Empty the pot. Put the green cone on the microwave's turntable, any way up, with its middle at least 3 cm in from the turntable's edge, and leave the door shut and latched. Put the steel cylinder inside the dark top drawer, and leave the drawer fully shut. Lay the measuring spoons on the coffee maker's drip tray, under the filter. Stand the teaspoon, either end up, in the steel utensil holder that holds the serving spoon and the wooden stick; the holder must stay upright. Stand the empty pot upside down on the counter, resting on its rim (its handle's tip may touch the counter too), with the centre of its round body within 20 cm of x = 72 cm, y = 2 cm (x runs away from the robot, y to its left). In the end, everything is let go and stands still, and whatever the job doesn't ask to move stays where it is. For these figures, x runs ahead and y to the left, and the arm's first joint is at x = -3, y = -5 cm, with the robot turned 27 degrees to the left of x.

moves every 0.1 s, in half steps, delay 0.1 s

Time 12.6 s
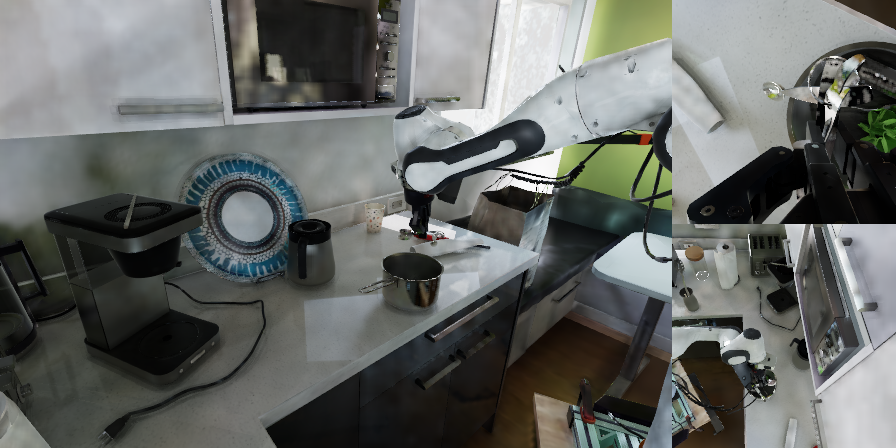C521 R559588468523593529459536416014e617512355

R480474490494492506490
R482492490494492506490
R482494490494492506490
R480494492496490507490
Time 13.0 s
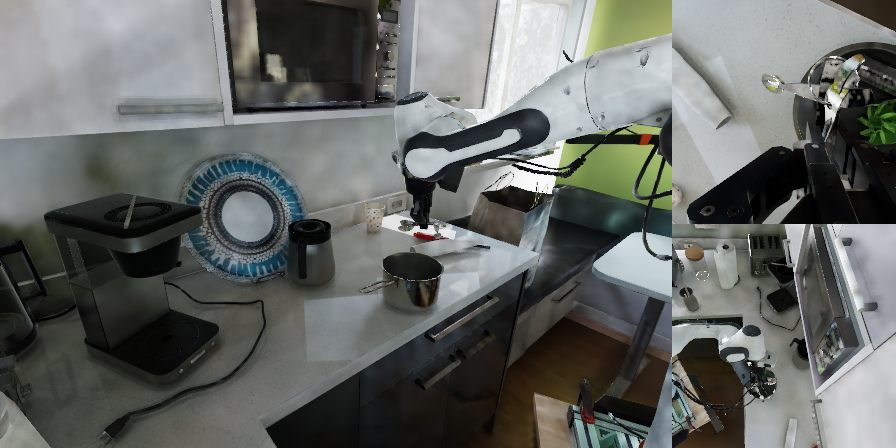C521 R559586468522593528459535416014e618512355

R483492495496492505490
R489492496499494504490
R494494500
hold
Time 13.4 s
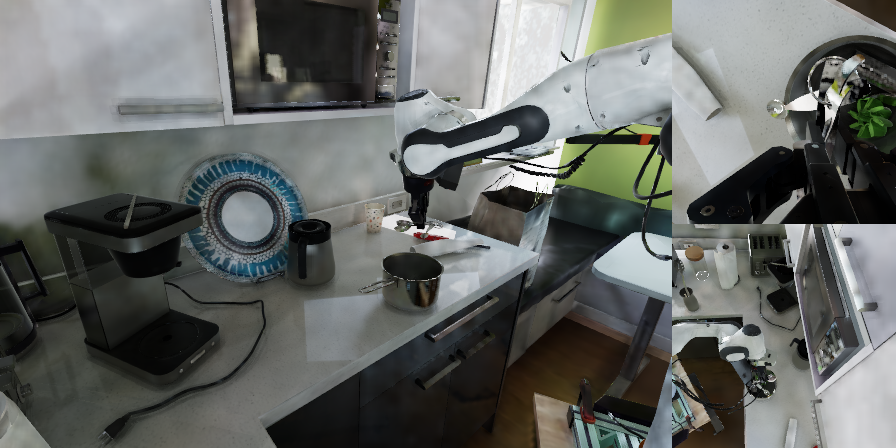C521 R556585467519594527461533414014e618512355

hold
hold
hold
hold
